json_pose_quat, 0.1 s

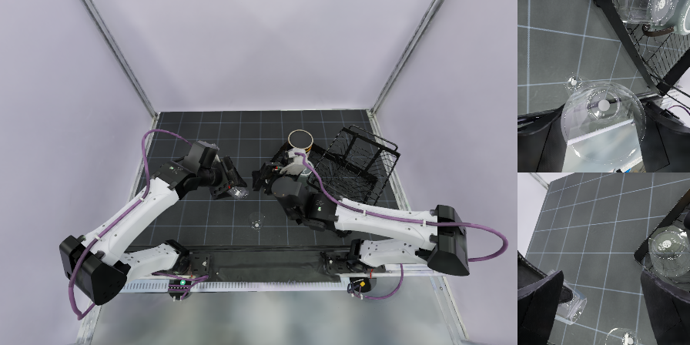R 238 -1 242, 91 31 -28, 16 -87 -46, 80. L 214 101 192, 38 -46 -80, 22 -79 57, 61. Camera -111 15 856, 50 1 -87, -1 -100 -2
{"right": {"position": [0.238, -0.001, 0.242], "rotation": [0.244, -0.796, 0.069, -0.549], "gripper": 0.080}, "left": {"position": [0.214, 0.101, 0.192], "rotation": [0.275, 0.934, 0.164, 0.157], "gripper": 0.061}}

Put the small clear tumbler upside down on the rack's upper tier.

{"right": {"position": [0.209, -0.010, 0.300], "rotation": [0.330, -0.713, 0.097, -0.611]}, "left": {"position": [0.208, 0.072, 0.247], "rotation": [0.385, 0.903, 0.182, 0.061], "gripper": 0.020}}
